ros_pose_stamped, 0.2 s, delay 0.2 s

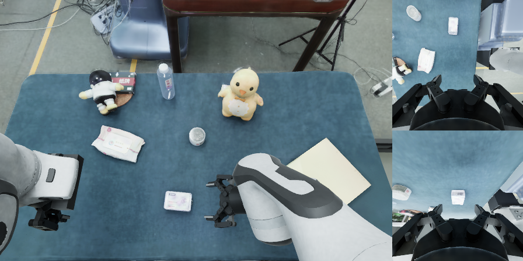R 331 -74 104, 7 68 -73, -100 10 0, 85. L 326 249 303, -3 2 -100, -100 2 3, 85. Camera 245 -33 851, 39 -1 -92, -2 -100 0
right_pose: {position: {x: 0.3307, y: -0.0743, z: 0.1041}, orientation: {x: -0.624, y: 0.688, z: 0.248, w: 0.275}}
right_gripper: {position: 0.0850}
left_pose: {position: {x: 0.3264, y: 0.2495, z: 0.3030}, orientation: {x: 0.700, y: -0.714, z: -0.016, w: 0.003}}
left_gripper: {position: 0.0849}

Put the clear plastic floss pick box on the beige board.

right_pose: {position: {x: 0.3335, y: -0.0659, z: 0.0868}, orientation: {x: -0.624, y: 0.681, z: 0.257, w: 0.283}}
